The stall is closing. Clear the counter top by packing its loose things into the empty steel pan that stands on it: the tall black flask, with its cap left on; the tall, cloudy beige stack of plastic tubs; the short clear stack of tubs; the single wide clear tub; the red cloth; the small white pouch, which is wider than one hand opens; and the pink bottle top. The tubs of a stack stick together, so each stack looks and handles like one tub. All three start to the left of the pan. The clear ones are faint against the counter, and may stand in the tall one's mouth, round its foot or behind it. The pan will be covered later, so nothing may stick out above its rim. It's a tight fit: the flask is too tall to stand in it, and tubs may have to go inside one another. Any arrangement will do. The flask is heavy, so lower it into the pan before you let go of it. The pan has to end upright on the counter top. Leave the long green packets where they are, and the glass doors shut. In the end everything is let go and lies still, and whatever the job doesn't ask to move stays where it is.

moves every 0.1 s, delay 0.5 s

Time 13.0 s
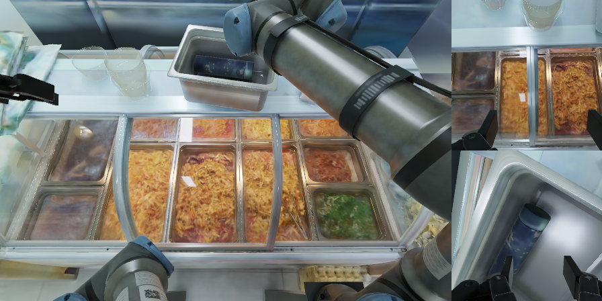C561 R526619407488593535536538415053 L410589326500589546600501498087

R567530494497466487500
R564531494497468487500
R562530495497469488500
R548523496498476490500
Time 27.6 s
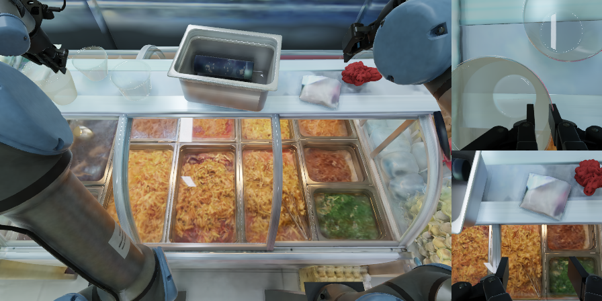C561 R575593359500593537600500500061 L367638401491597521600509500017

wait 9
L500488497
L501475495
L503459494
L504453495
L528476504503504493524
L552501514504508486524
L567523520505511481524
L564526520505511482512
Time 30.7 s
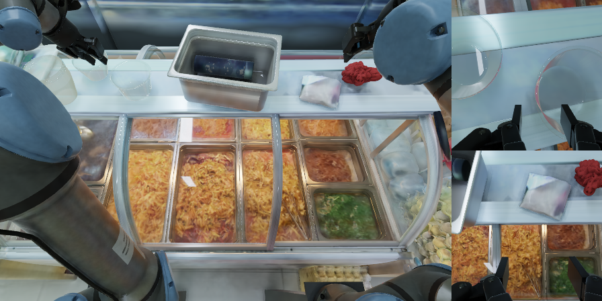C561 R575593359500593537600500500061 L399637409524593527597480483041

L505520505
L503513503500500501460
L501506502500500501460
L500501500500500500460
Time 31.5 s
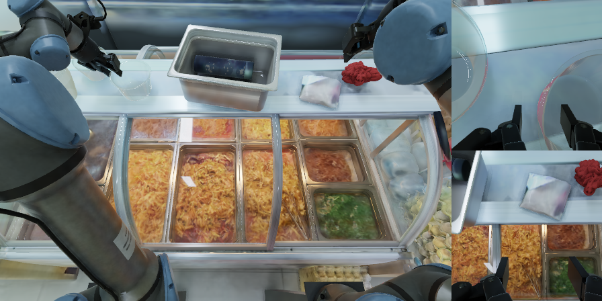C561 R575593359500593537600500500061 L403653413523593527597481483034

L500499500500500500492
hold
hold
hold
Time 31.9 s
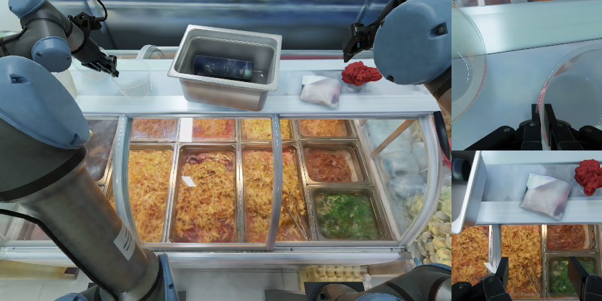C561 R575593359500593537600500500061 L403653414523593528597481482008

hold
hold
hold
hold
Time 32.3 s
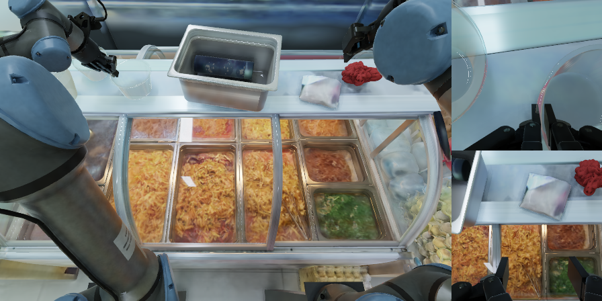C561 R575593359500593537600500500061 L403653413523593527597481482007

hold
L500488500
L500477500
L506461500
L512454500
L524445499500502500492
L531442498
L537440498500503500492
L538441498500503500492
L544447498500504500492
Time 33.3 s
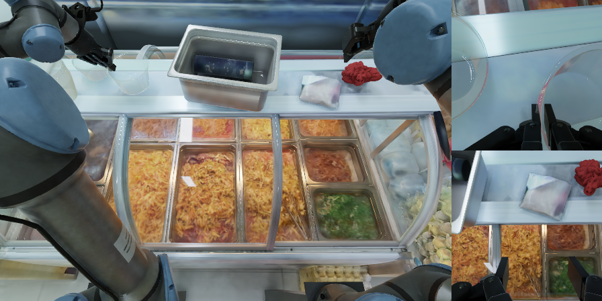C561 R575593359500593537600500500061 L404643413523593527597481483007

L550452497500503500492
L559464496500503500492
L563472496500503500492
L568485496500503500492
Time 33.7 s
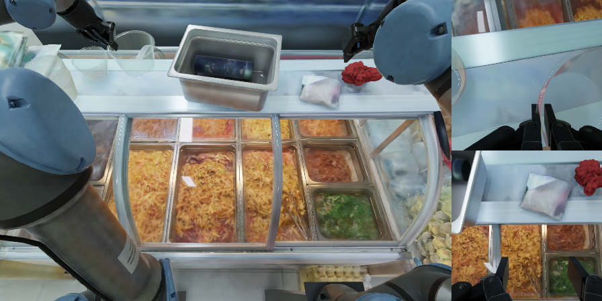C561 R575593359500593537600500500061 L415622413524593527596481480007

L569492496500503500492
L570499495500503500492
L570502495500503500492
L570505496500504500492
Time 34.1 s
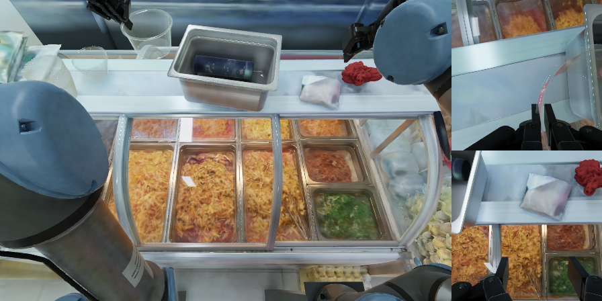C561 R575593359500593537600500500061 L434606411525593525595481476007

L570509497500504500492
L566513497500504500492
L562516497499504500492
L548514498499504500492
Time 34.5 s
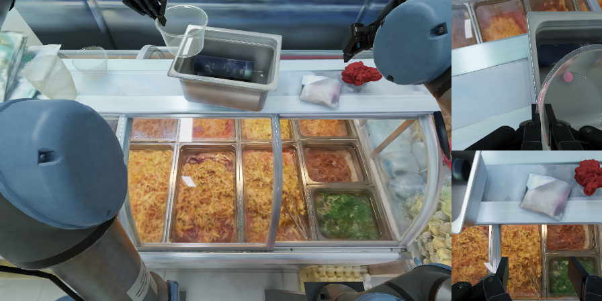C561 R575593359500593537600500500061 L460603409526593525594481472007

L538512499500503500492
L519507500
L509505500
L500503500
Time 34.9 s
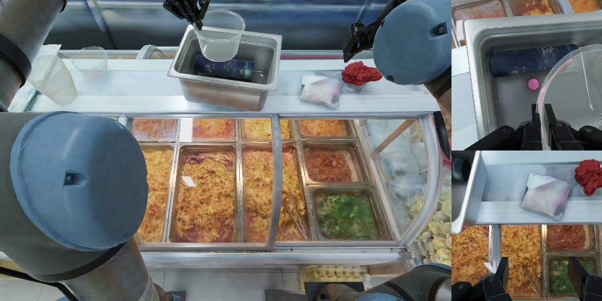C561 R575593359500593537600500500061 L485605408527593523593481468007

L500503500
L500503500
L500502500
hold
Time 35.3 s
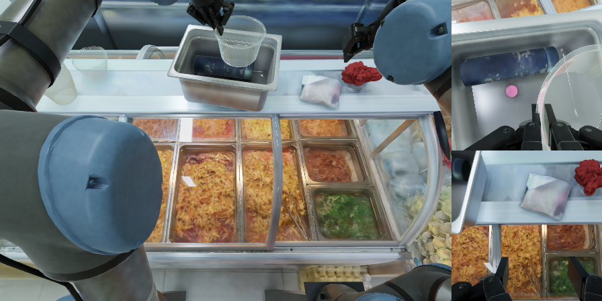C561 R575593359500593537600500500061 L497608407528593523592481465007

hold
hold
L501511500
L501523499
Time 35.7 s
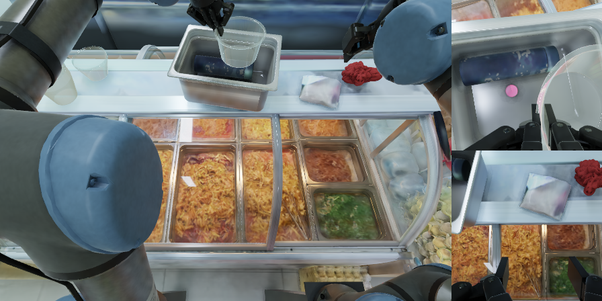C561 R575593359500593537600500500061 L497609407528593522592481465007

L501540498
L502548497499499500492
L502548497
L501544498
L500539499
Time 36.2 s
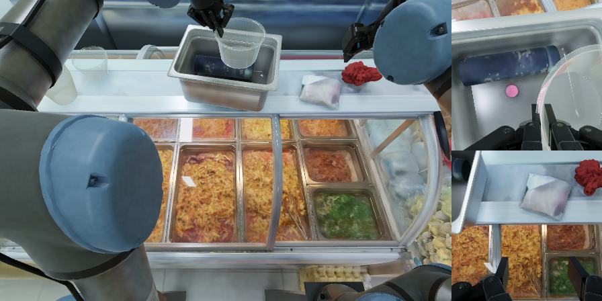C561 R575593359500593537600500500061 L497611407528593522592481465007

L500539500
L500532500
L500525500
L500519500
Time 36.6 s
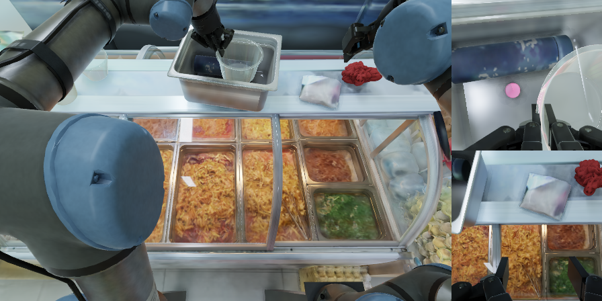C561 R575593359500593537600500500061 L497628406528593522592481466007

L501518500
L501518499
L500518499
L500512499
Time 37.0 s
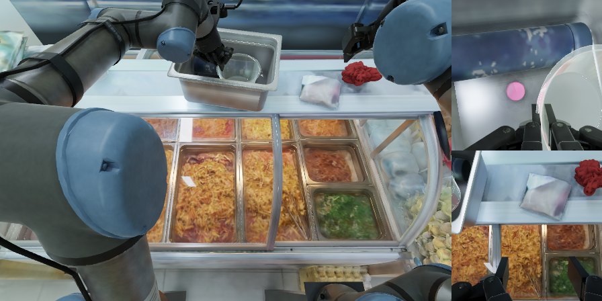C561 R575593359500593537600500500061 L497641406528593522592481466007

L500505500
L500500500500500500514
L500500500500500500510
L500500500500500500510
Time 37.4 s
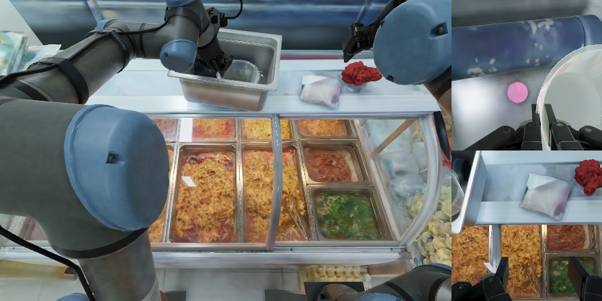C561 R575593359500593537600500500061 L497647406528593522592481466007

hold
hold
hold
hold
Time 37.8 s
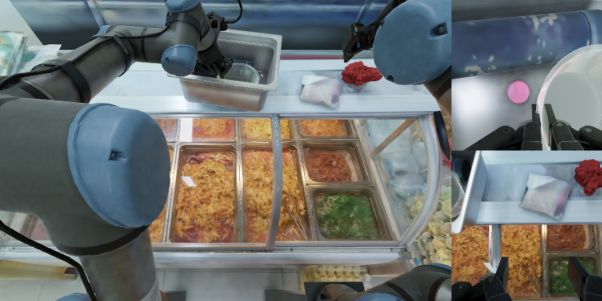C561 R575593359500593537600500500061 L497649406528594522592481466011

hold
hold
hold
hold
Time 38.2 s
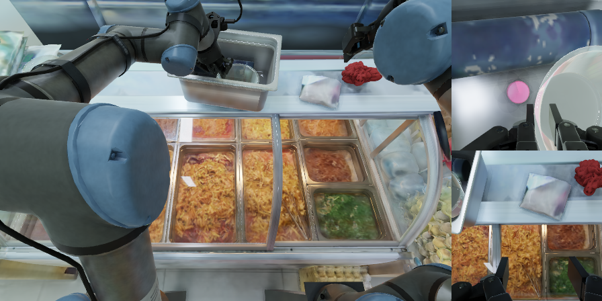C561 R575593359500593537600500500061 L497649406528594522592481466017

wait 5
L497489497
L494478495
L492461494
L494452496
L492440498
L489432500
L467447505501500500524
L447467510501500500524
L430488514501500499524
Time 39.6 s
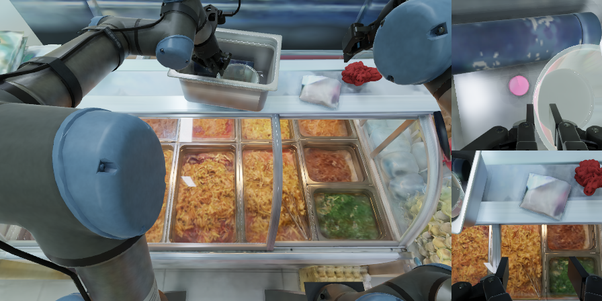C561 R575593359500593537600500500061 L495641404528594521592480466017

L429492514500500499512
L428498514
L429500514
L429505515
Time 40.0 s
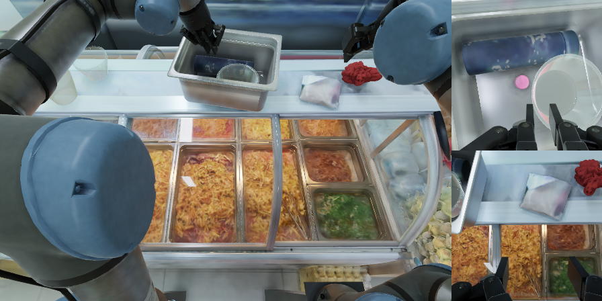C561 R575593359500593537600500500061 L488622405528594522592481466024

L429506515
L429507515
L429508515500500499500
L429509515
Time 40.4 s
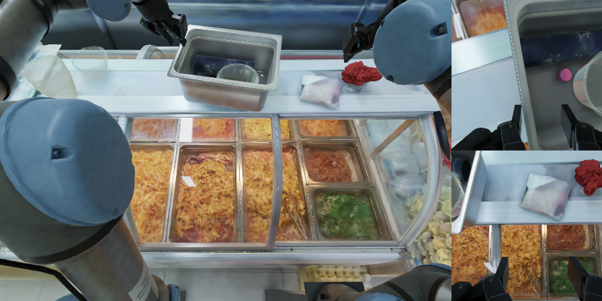C561 R575593359500593537600500500061 L465619410528593522592480466042

L429510515
L429510515
L429511514
L429511514
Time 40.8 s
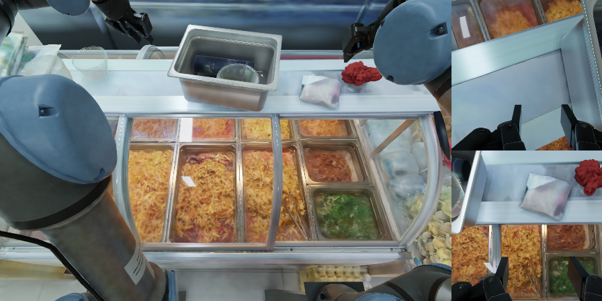C561 R575593359500593537600500500061 L435622416529593522592480466042

L429511514500500499500
L429510515
L429510515
L432510514
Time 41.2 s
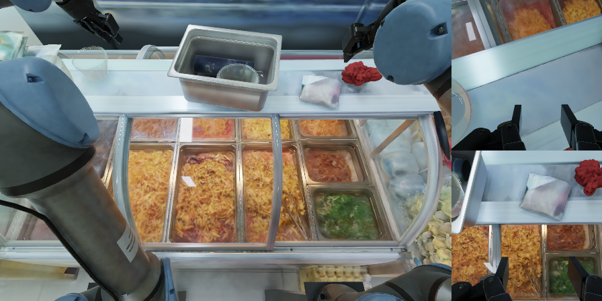C561 R575593359500593537600500500061 L409625421529593522592479466042

L435510513
L450508510
L462506508
L482503504
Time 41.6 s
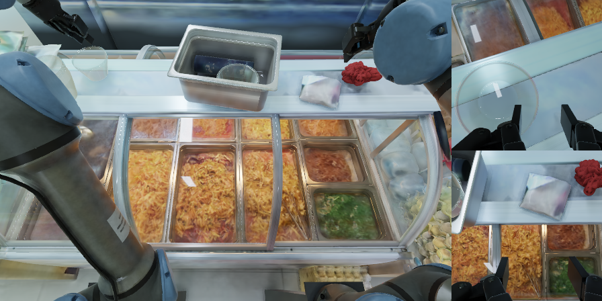C561 R575593359500593537600500500061 L383629427530593521591478466042

L492501502
hold
hold
L503509502500500499500
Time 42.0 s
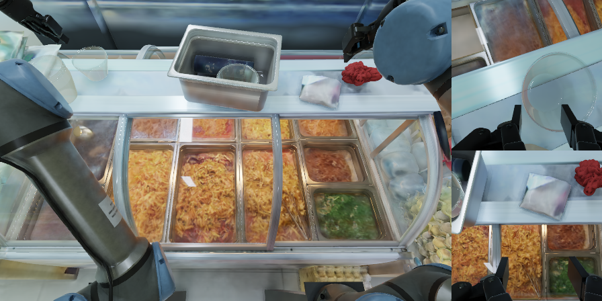C561 R575593359500593537600500500061 L361633431530593521591478466042

L506518504
L510528507500499498500
L511530508
L510527507
L508523506
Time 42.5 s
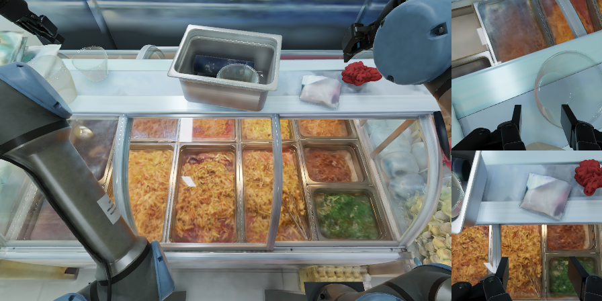C561 R575593359500593537600500500061 L358633432530593521591478466042

L507520505
L507520505
L505513502500500500460
L502506501500500500460
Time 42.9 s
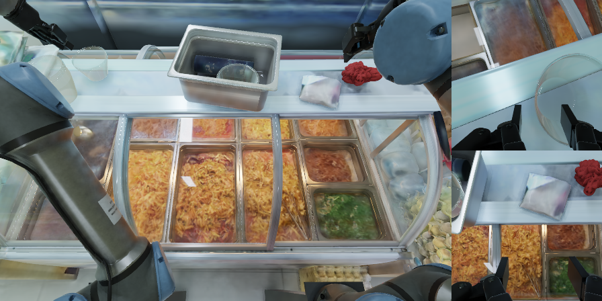C561 R575593359500593537600500500061 L361642434531592522591477467042

L500500500500500500460
L500498500500500500472
L500499500500500500487
L500500500500500500492
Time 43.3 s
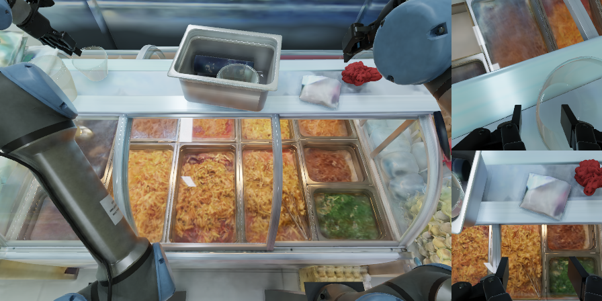C561 R575593359500593537600500500061 L363650436532592522591477467041

L500500500500500500492
L500500500500500500492
hold
hold
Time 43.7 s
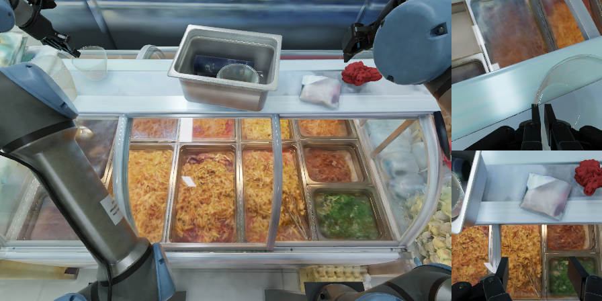C561 R575593359500593537600500500061 L364650436532592522591477467008

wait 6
L500487500
L500475500
L513463497
L526460494
L546457490
L556459488
L563461486
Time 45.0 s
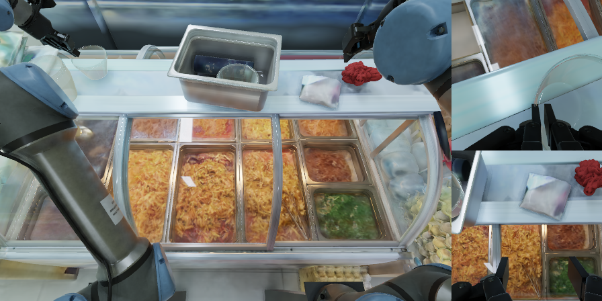C561 R575593359500593537600500500061 L364648436532592522591476467007

L562461486
L562461486
L562461486
L562461485
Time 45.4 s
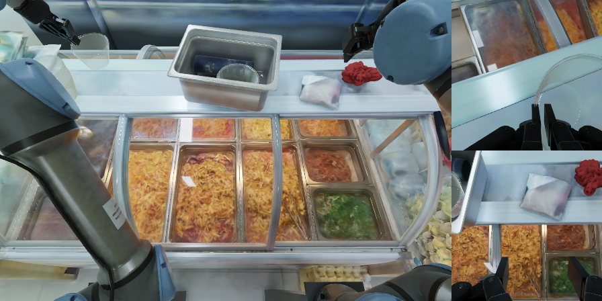C561 R575593359500593537600500500061 L375634434532592522591476467007

L562461485
L565465485
L566470485500501501492
L569478483
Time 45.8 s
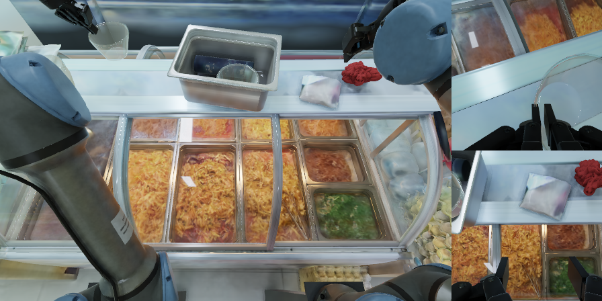C561 R575593359500593537600500500061 L398621429532592522591476467007

L569482483
L571491483
L571496484
L571502484
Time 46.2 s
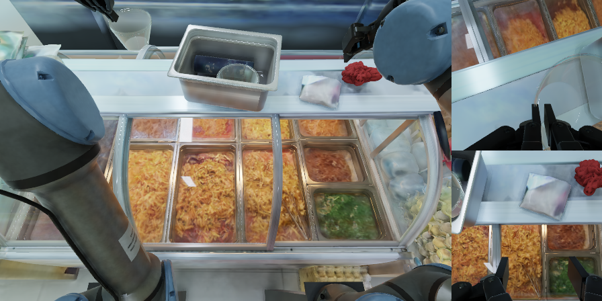C561 R575593359500593537600500500061 L421608424532592522591477467007

L571504483
L572505483
L572505483
L568504484
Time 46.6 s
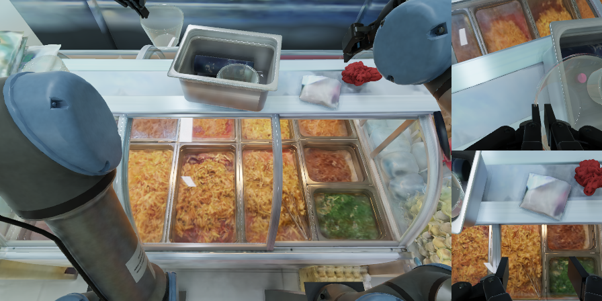C561 R575593359500593537600500500061 L447602418531593521591477466007

L565505484
L551503488
L539503491
L518502496
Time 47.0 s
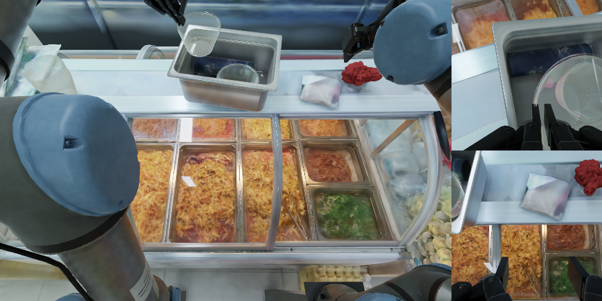C561 R575593359500593537600500500061 L473604412531593521591477466007

L508501498
hold
hold
R506505506499496499526 L500513500
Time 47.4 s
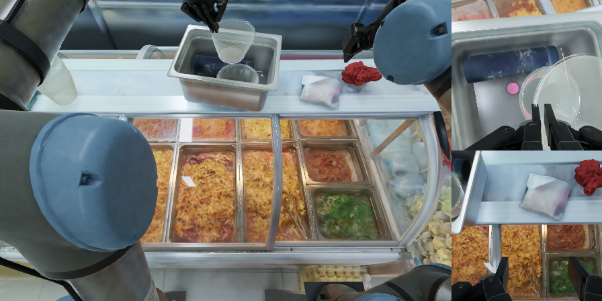C561 R575593359500593537600500500061 L495606407531593521591477466007

R513509513498493499526 L501526501
R524517526497487498525 L502542501
R531521533496484498512 L503550501499501500492
R539526541495479497500 L502551500
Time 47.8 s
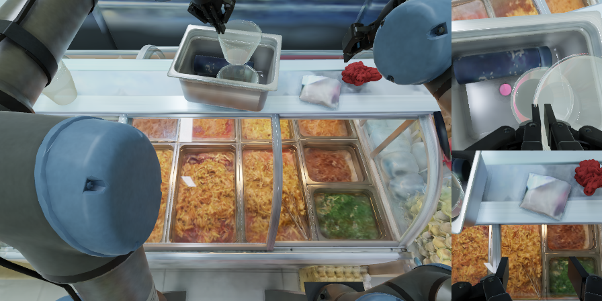C561 R575593359500593537600500500061 L498606406531593521591477466007

R541527543494478497500 L501546500
R543529545493477496500 L501535500
R542530544493478496500 L501528500
R543530544493478496500 L501521500
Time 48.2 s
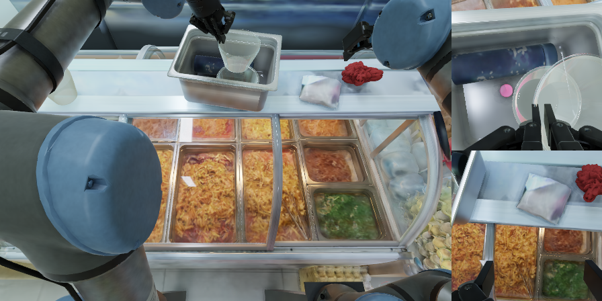C561 R581597365498594535599499511087 L498616406531593521591477466007

R543530544494478497500 L501521500
R543530545494477497500 L501520500
R543530545494477497500 L501520500
R540529542493479497500 L500512499
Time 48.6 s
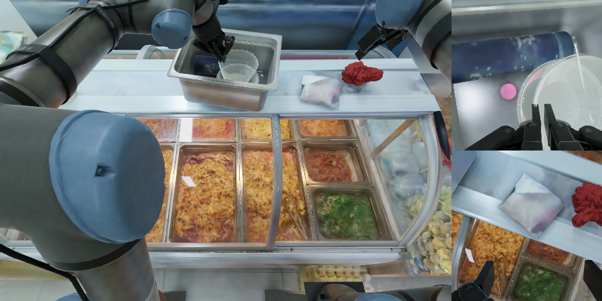C561 R596607381493596526592496538087 L499632406531593521591477465007

R538527539494480497500 L500505499
R530521530495485498500 L501500499500500500514
R523516523497488498500 L501499500500500500511
R512509511498494499500 L501499500500500500511
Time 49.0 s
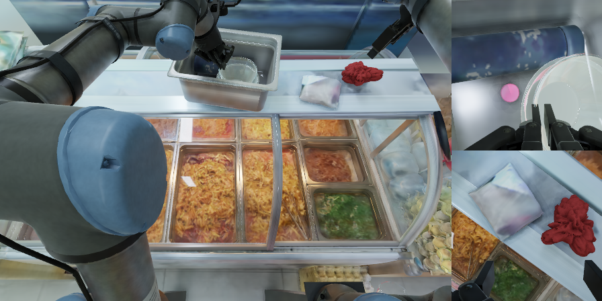C561 R612618397492598516578497563087 L499640406531593521591477465007

R505504505
hold
hold
hold
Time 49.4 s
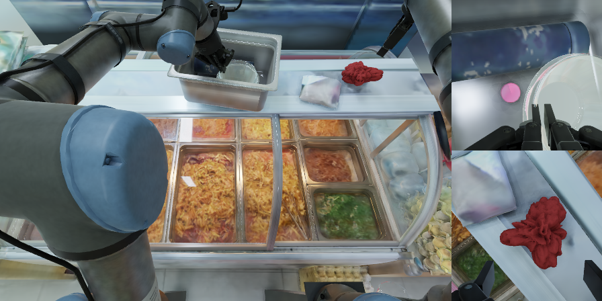C561 R625626410492599507561499579087 L499642406531593520591477465011

hold
hold
hold
R499504500500507500500 L496490498
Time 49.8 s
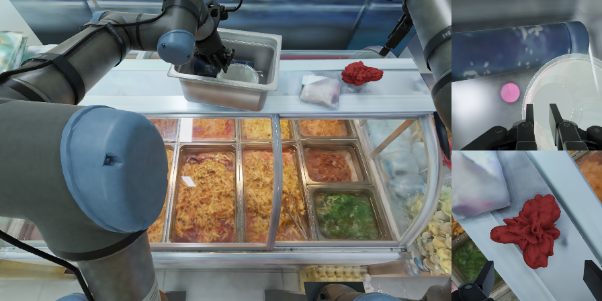C561 R627628412493600505558500582087 L499642406531593520591477465018

R499508500499514499500 L492479495
R498513500498524499500 L490464494
R497514501498529499500 L492456495
R496517501498533499500 L480452496501499501500
R496517501498533499500 L468452495501499502500
R496517501498533499500 L447470494502500503523
R497518501498532499500 L436487494502500504523
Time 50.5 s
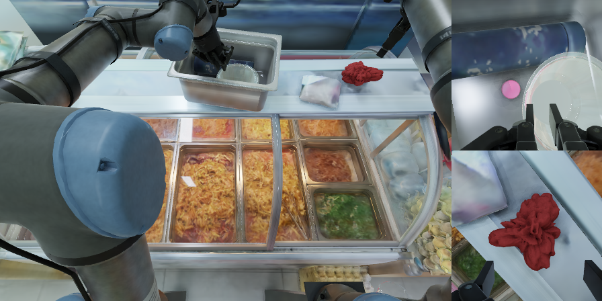C561 R627630412494600505567500575087 L497637405531593520591477465018

R497519501497532499500 L427501493502500505523
R497519501497532499500 L428501493502499505511
R497519501498526500500 L428502492502500505500
R497518501499518500500 L428501493502500505500
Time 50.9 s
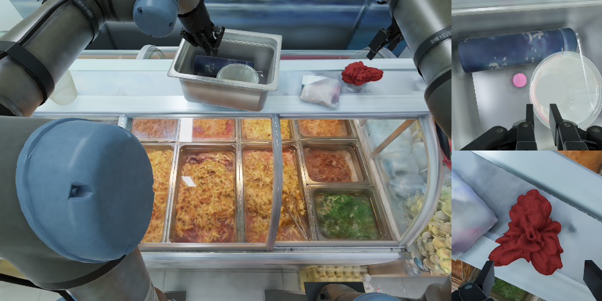C561 R626635413497600505591501542087 L489621403529593521592479466018

R498522500500508500500 L428501493502500505500
R499525500500503500500 L428502493502499504500
R499527500 L428502492502499504500
R500527500 L428501492502500505500
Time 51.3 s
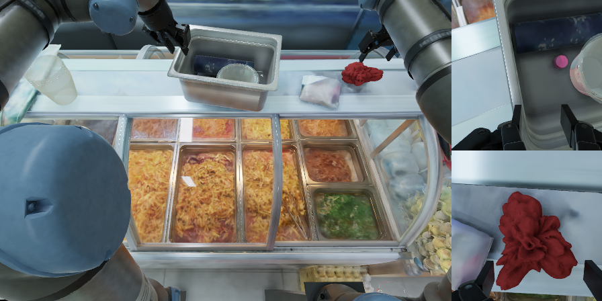C561 R625642413500600502600500502087 L463620401524594523593485465041

R500527499 L428501492502500505500
R500526500 L428502493502500505500
R499517500 L428502493502499504500
R499508500 L428501493502500505500
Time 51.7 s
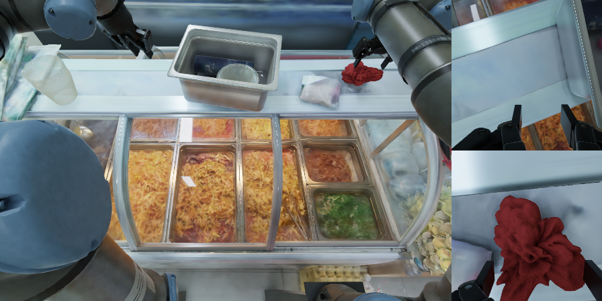C561 R625650413500600502600500491087 L437621398518595526593491465041

R500501499499500500460 L428501492502500505500
R500501499500500500460 L428502492502500505500
R500500500500500500460 L432503493502499504500
R499500500500500500460 L435503494502499504500
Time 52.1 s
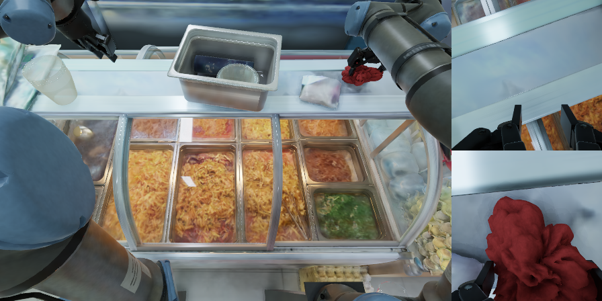C561 R625659414500600502600500491087 L411621396512595528594498465041

R500498500500500500460 L451502496501500503500
R500500500500500500460 L462501497
R500500500500500500466 L482501499
R500500499500500500466 L492501499
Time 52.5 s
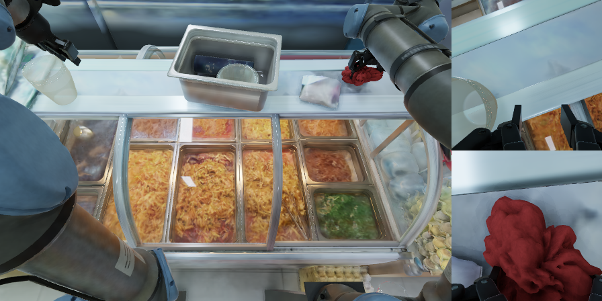C561 R625660413500600502600500491061 L384622393506595530594505465041

R500500500500500500466
hold
hold
hold
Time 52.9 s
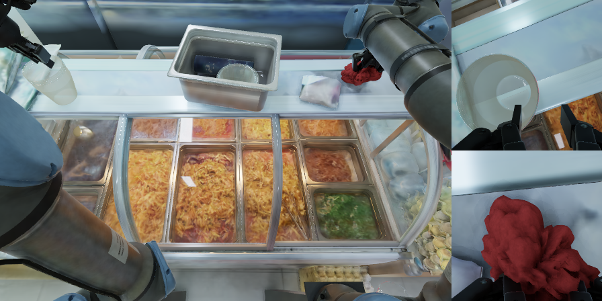C561 R625660414500600502600500491034 L367622392503595532593509465041

hold
hold
hold
hold
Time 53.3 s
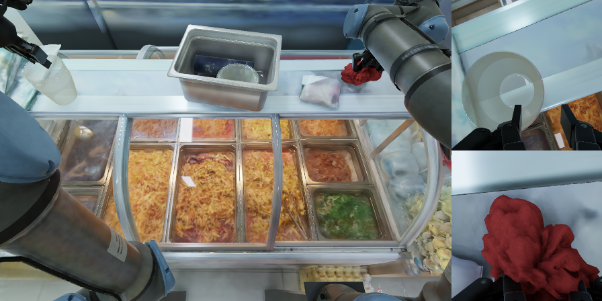C561 R625660413500600502600500491034 L366622392503595532593508465041

R500488500
R500475499
R498457501
R496446503501500500468
R491434507501500500467
R488428508500500500468
R485424510
R485427510
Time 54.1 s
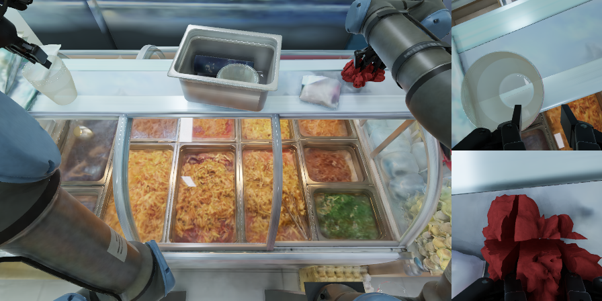C561 R625655413500600501600500491032 L366622392503595532593508465041

R471439505501491499490
R459449500501482498490
R441466492502469496490
R435471489502464496490
